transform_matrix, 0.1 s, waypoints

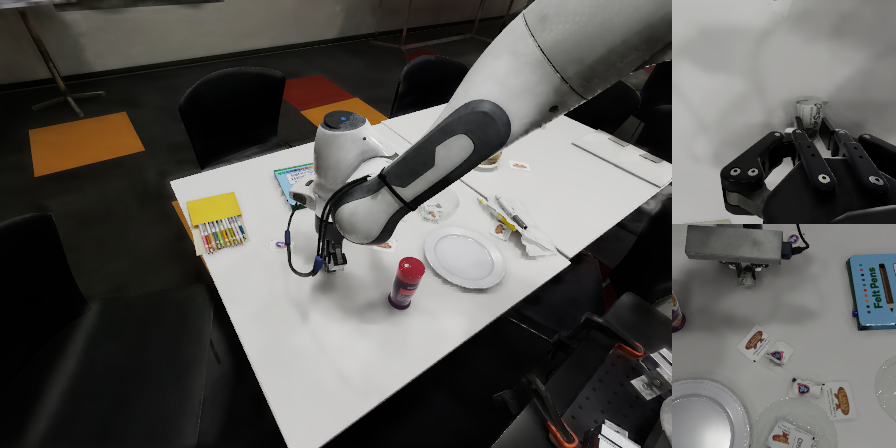R 608 241 13, 0 0 -100, -93 36 0, 26. Camera 256 527 601, 54 -45 -71, -58 -81 7
matrix: -0.362 -0.932 -0.003 0.608 -0.932 0.362 0.001 0.241 0.000 0.003 -1.000 0.013; gripper: 0.026

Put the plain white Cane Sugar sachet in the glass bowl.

matrix: -0.361 -0.933 -0.005 0.608 -0.933 0.361 0.000 0.228 0.002 0.005 -1.000 0.045; gripper: 0.000
